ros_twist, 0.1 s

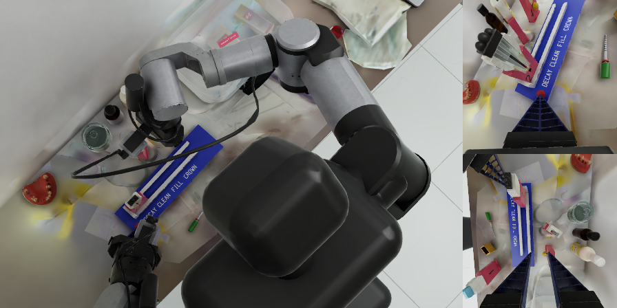R 383 -12 136, -2 27 -96, 100 7 0, 36. L 274 170 28, 51 -44 -74, -84 -45 -31, 0. Camera 55 67 1439, 14 -13 -98, -69 -72 0

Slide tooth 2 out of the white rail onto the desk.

right_twist: {linear: {x: -0.091, y: 0.163, z: 0.010}, angular: {x: 0.03, y: 0.01, z: 0.04}}
right_gripper: {position: 0.037}
left_twist: {linear: {x: 0.000, y: 0.000, z: 0.000}, angular: {x: 0.00, y: 0.00, z: 0.00}}
left_gripper: {position: 0.000}
